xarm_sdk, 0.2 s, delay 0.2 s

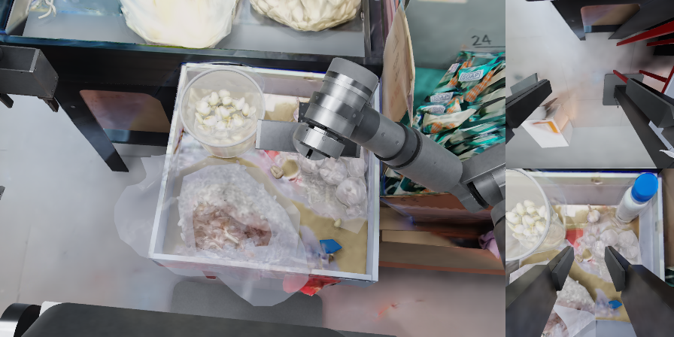R 418 -82 177, 43 1 -90, 0 -100 -1, 34. L 452 425 148, 0 1 -100, 0 -100 -1, 80. Camera 66 -29 943, 35 3 -94, 9 -100 0
right.set_servo_cartesian([418.4, -82.3, 177.1, -179.7, -25.5, 0.0])
right.set_gripper_position(357)
left.set_servo_cartesian([452.0, 425.1, 147.5, -179.2, 0.0, 0.0])
left.set_gripper_position(850)

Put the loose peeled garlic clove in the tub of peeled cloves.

right.set_servo_cartesian([418.1, -82.9, 176.9, -179.7, -25.5, -0.3])
right.set_gripper_position(850)
left.set_servo_cartesian([451.8, 425.1, 147.6, -179.2, 0.1, 0.0])
